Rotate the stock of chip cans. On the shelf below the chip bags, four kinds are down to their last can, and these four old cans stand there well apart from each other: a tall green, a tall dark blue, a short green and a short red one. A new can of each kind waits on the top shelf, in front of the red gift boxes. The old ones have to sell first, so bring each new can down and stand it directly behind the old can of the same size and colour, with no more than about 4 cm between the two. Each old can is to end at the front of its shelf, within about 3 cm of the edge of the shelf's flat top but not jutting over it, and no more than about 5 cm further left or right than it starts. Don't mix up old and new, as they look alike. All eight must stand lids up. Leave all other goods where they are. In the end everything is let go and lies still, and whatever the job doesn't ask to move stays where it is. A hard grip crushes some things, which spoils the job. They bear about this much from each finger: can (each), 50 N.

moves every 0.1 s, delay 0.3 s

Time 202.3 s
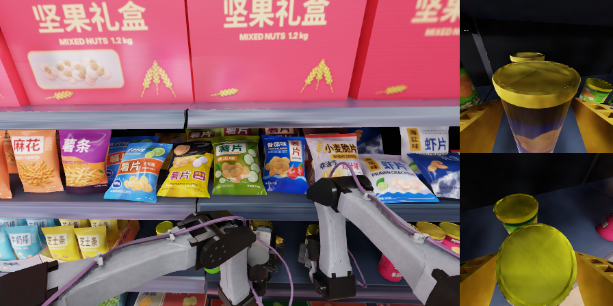C524 R577661386540547578589501454092 L524642388524501597597500476092

R495497491499500501500 L496510487494500504500
R490498481496500502500 L493508477492500505500
R484498469493500504500 L491506468489499505500
R480496466493501505500 L500490470491499500500
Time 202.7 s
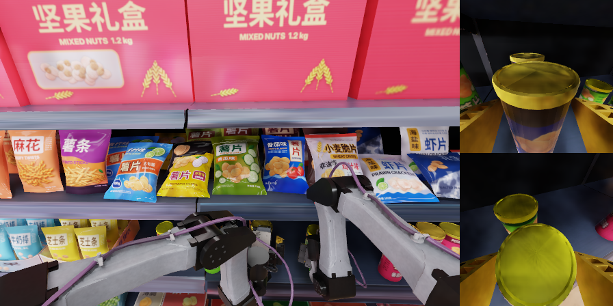C524 R578661386540547578589501454092 L524642388524501597597500476092

R479491473495502506500 L511474478495499496500
R483490479497503505500 L513470485497498494500
R490490484498504504500 L508477489497498495500
R495493486498505503500 L503484488496497497500
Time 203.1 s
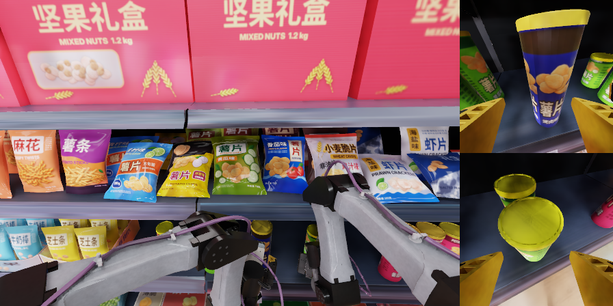C524 R574663375537556574590499456092 L517651377524515596597508475092

R497494488498505502500 L502487488496497498500
R498493491499504501500 L504486489496498498500
R498493492499504500500 L507484491497498498500
R498493493499503500500 L507483493498498498500
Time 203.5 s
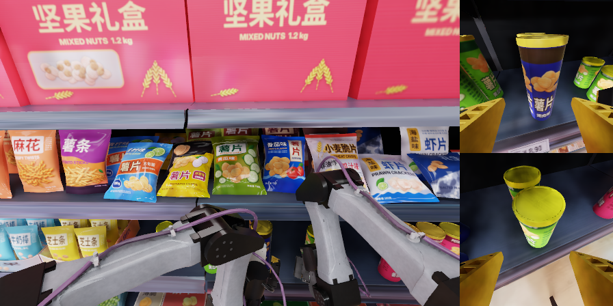C524 R569662371534560572590501456092 L517648373524518595597505475092

R499493494499503500500 L507483494498498498500
R500492495500503500500 L506484493498498499500
R500492497500503500500 L505485493498498499500
R500493498500503499500 L506484495498498499500
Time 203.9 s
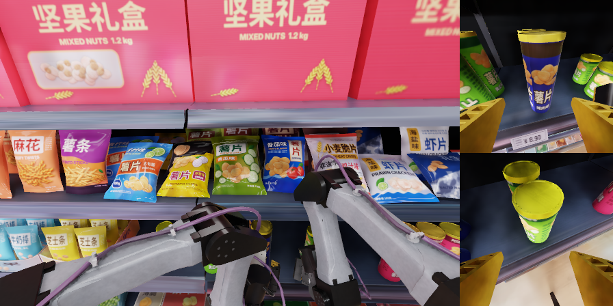C524 R568662368534562571590501456092 L517648370524521595597504475092

R499492499501503499500 L506484498
R500493499501503499500 L507484500
R500494499 L507484501500498498500
R502496498 L507485500
